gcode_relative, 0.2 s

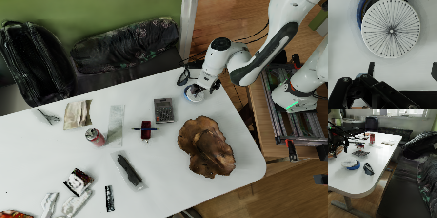R 448 15 87, 0 2 -100, -96 -29 -1, 86. Camera 630 518 878, 3 -45 -89, -100 -6 0

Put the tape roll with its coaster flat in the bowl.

G91 G1 X-0.9 Y1.5 Z0.9 A0.2 B0.3 C8.5 S86.6
